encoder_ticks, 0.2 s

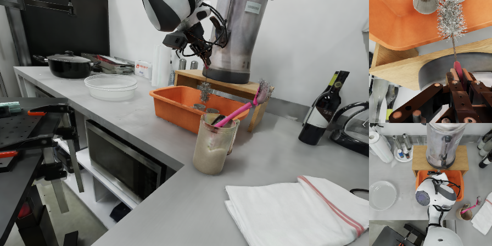R joints -36 32 40 -111 -105 172 88, 713 97 252, 69 9 -71, -10 99 3, 9. Camera 318 -512 299, 43 80 -42, 90 -41 14
1635,2413,2501,781,849,4002,3045,9

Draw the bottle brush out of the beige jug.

1589,2400,2475,767,946,4083,2934,0
